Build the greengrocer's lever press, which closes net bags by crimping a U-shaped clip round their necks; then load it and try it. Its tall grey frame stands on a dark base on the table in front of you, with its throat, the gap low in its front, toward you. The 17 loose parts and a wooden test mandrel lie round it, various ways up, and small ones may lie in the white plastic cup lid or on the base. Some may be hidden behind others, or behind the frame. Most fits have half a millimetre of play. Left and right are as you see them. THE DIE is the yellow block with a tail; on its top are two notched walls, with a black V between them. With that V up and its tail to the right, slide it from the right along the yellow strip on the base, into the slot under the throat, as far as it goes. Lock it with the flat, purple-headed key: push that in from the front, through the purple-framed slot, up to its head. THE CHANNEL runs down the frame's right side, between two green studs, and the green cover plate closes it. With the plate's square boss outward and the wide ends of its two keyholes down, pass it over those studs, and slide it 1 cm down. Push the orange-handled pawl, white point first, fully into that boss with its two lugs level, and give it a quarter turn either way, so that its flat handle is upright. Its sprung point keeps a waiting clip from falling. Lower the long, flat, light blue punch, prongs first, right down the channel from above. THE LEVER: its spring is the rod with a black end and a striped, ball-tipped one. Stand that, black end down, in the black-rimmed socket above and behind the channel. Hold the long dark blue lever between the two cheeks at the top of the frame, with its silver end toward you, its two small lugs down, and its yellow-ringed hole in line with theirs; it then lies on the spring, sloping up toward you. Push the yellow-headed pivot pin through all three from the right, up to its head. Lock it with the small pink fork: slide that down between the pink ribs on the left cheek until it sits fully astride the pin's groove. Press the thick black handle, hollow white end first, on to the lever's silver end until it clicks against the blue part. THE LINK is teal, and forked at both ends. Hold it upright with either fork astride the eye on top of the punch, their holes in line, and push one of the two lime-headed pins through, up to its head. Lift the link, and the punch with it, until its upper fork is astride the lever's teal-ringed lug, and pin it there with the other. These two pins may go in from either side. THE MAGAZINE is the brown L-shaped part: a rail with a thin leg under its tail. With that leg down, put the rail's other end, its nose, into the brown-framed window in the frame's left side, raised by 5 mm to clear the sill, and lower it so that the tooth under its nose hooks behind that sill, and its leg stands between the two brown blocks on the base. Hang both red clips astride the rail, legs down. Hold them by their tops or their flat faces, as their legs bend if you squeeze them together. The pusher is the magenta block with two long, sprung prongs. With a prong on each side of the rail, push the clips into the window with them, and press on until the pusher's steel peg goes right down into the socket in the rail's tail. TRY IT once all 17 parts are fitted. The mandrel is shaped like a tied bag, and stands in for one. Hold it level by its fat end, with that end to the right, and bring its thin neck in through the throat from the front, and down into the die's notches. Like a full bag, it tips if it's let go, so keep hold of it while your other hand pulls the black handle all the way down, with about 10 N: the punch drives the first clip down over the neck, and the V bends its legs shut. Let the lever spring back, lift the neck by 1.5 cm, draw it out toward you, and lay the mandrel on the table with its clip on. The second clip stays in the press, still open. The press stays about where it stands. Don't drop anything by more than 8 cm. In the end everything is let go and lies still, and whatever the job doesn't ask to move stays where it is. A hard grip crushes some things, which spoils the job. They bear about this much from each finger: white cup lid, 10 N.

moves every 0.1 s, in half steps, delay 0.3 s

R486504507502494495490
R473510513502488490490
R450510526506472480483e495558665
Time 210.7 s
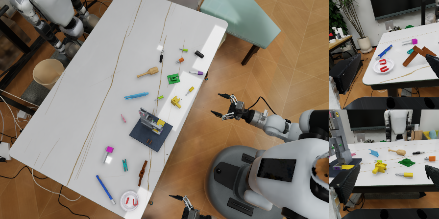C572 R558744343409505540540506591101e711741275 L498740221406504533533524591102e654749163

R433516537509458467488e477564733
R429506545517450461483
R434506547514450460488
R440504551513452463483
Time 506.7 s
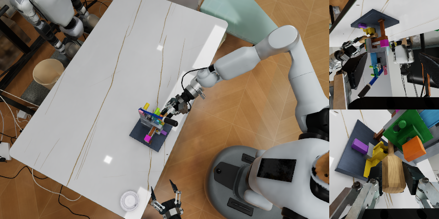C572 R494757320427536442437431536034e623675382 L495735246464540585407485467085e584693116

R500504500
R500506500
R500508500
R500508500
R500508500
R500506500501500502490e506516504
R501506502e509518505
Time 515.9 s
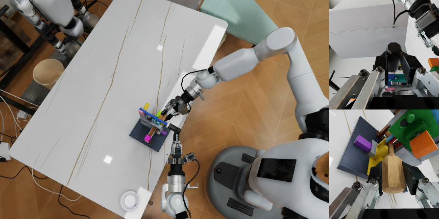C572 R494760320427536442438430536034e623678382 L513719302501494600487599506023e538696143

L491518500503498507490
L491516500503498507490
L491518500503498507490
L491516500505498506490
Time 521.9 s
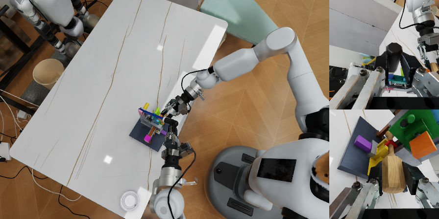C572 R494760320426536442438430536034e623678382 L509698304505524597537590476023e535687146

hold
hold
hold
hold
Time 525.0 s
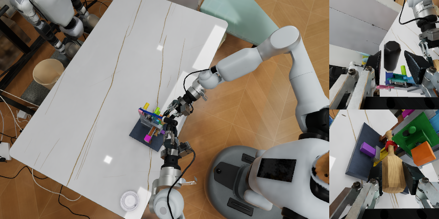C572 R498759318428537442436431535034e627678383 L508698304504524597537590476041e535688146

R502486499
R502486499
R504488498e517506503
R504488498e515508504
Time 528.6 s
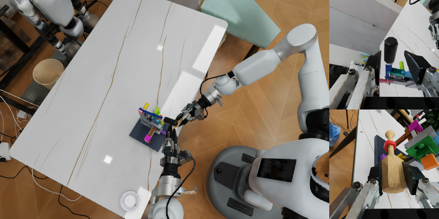C572 R517756319420536452441440555034e651681385 L507696293504523597540589478041e544688137

R518488640471540481490 L483522373511484459510
R513494642471538481490 L488536382512484456515
R513498647471540481490 L488540388514484455511
R514518644470542479490 L492556395516480446515
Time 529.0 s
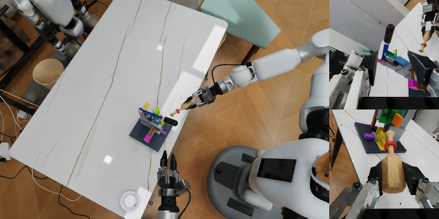C572 R525753348413540470456470585034e675686381 L503696263498513599565575492059e565688123

R510530637468544480490 L488566397517476439510
R509556593474534484490 L496578418519476433515e558456487
R505570557483526488490 L500582440520476431511e539454494
R506568517491512491490 L503584474519476429507
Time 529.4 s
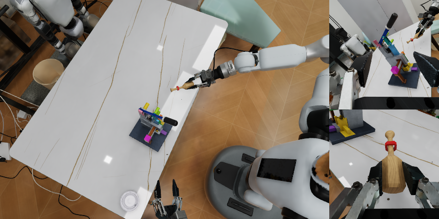C572 R527757373413547484479493597034e680688379 L501705243488504599587548509075e580686117

R504546503 L502580495521476428500
R501522497 L501574524522478430500
R504512498 L492572539521476432500
R502504499 L493556550518482445500
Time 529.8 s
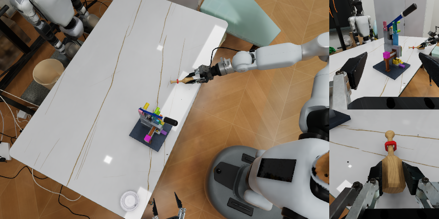C572 R528767381414550491490501600034e677687380 L500720236470499595595497530085e586681116

R501504497 L489548547514486455500
R501504497 L486532531510492471500
R503504496 L492526520506496480500
R501504497 L492516506502498490500
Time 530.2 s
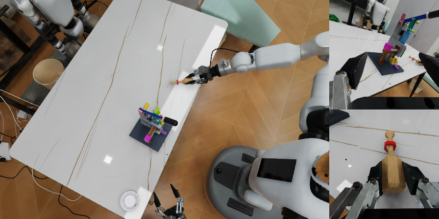C572 R528768381414550491490501600034e676687381 L496732243455503589579455542085e581682117

L499508503
L500506500
L501504502
L501504502
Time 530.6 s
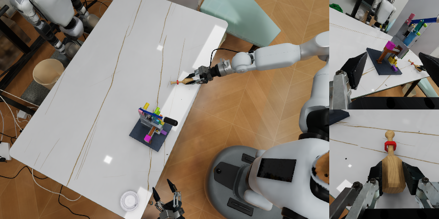C572 R528769381414550491490501599034e676687381 L495734246454504588575448542085e576684118

hold
hold
R500502500
R500504500
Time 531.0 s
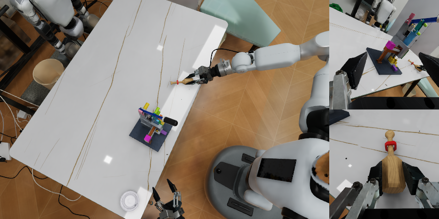C572 R528769381414550491490502599034e676687381 L495735246454504589574448541085e576684118

R500506500
R500506500
R500506500
R501508502
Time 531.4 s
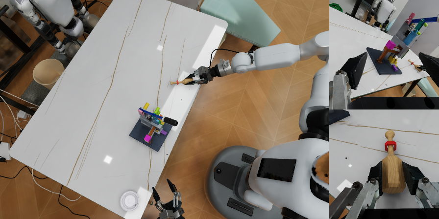C572 R528770381414550490490502599034e676686381 L495735246454504589574448541085e576684118

R501508502
R501508502
R501508502
R503506501
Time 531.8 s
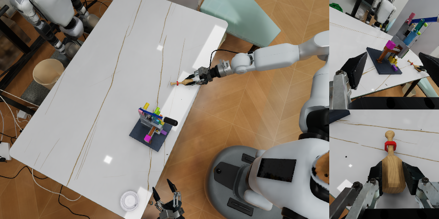C572 R528770380414550490490502599034e675686381 L495735246454504589574448541085e576684118

R500500500
hold
hold
hold
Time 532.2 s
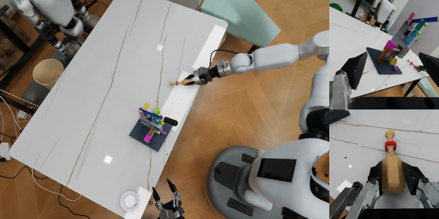C572 R527770380414550490490502599034e675686381 L495735246454504589574448541085e576684118

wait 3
R500500500501500502514
R500500500501500502510
R500500500500500500508
hold
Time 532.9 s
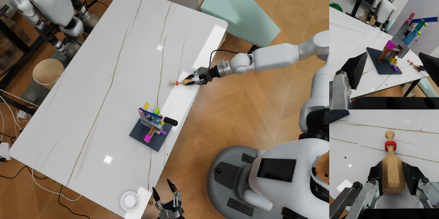C572 R527770380414550491490501599038e675686381 L495735246454504589574448541085e576684118

hold
hold
hold
R503498501
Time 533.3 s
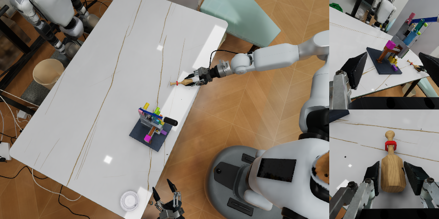C572 R528771380414550491490501599042e676687381 L495735246454504589574448541085e576684118

R507496501
R517490503
R523486502
R528478502499500503511
R533474500497498504511
R533436471472500516518
R530398441449502529513
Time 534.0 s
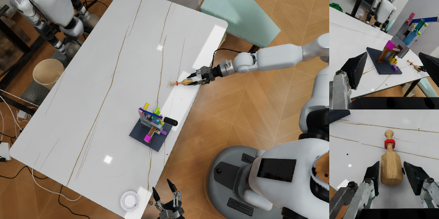C572 R533767381414549490490502599048e684689377 L495735246454504589574448541085e576684118

R520394413440500536519
R509408394438500537513
R507428403451498528518
R509438422463498520513
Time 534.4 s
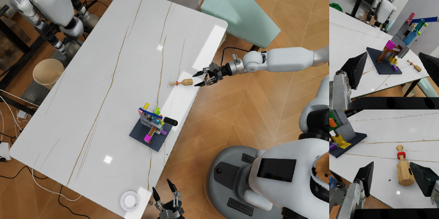C572 R538748368406524477487535593069e694694371 L495735246454504589574448541085e576684118

R508452452477500513508e519518484
R506470466488500508500e517516485
R502482486495500503500
R500494496
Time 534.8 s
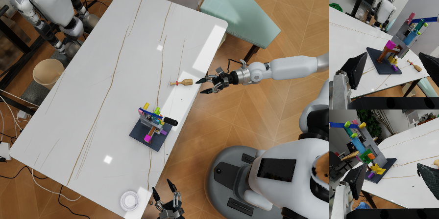C572 R539737355404506474481552583085e698696369 L495735246454504589574448541085e576684118

hold
hold
hold
hold
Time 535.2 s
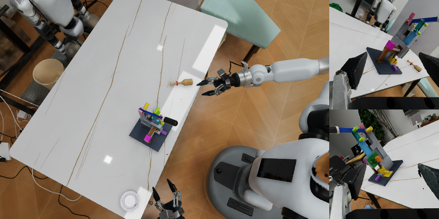C572 R539735353404505473480554582085e699697367 L495735246454504589574448541085e576684118

hold
hold
hold
hold
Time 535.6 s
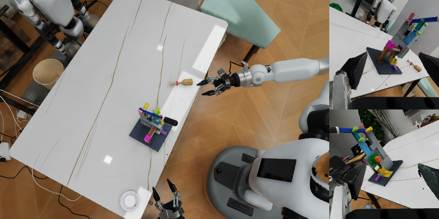C572 R539735353404505473480554582085e699697367 L495735246454504589574448541085e576684118

hold
hold
hold
hold
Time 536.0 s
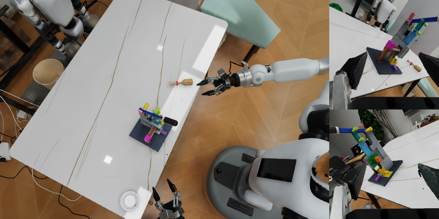C572 R539735353404505473480554582085e699697367 L495735246454504589574448541085e576684118

hold
hold
hold
hold
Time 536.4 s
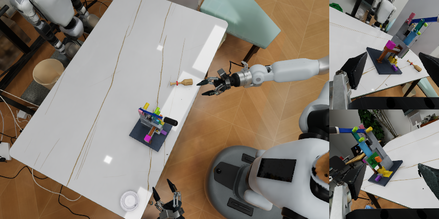C572 R539735353404505473480554582085e699697367 L495735246454504589574448541085e576684118

done
